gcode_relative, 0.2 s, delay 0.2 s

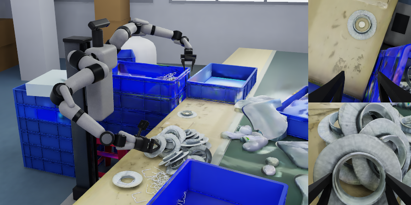R 400 -254 38, 43 81 -40, 90 -42 13, 70. L 379 457 238, 13 -45 -88, -96 -28 0, 44. Camera 921 -1651 801, -32 88 -34, 94 35 0

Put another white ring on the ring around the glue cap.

T1 G91 G1 X-11.2 Y8.4 Z21.5 A-0.9 B0.7 C0.1 S56.7
T2 G91 G1 X0.0 Y0.0 Z0.0 A0.0 B0.0 C0.0 S45.3
